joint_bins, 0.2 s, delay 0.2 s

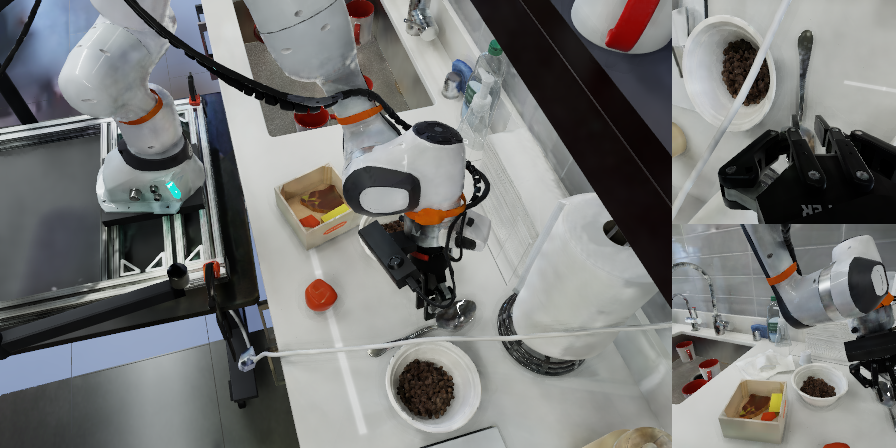R joints -30 26 -14 -125 -30 160 -24, 425 -435 60, -4 -36 -93, -17 92 -35, 26. Camera 181 -791 942, 12 53 -84, 97 -22 0

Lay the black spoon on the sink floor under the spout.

127 137 128 134 129 131 128 74
